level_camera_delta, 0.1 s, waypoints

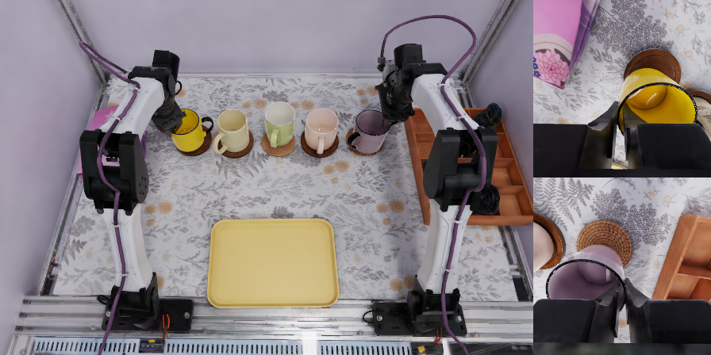R 305 856 674, -6 91 41, 99 0 15, 6. L -277 851 652, -26 91 32, 80 2 60, 6. Camera 954, -2 86 51, 100 2 0

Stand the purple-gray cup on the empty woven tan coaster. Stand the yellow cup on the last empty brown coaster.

R507481511505503501494 L499484509505497502494
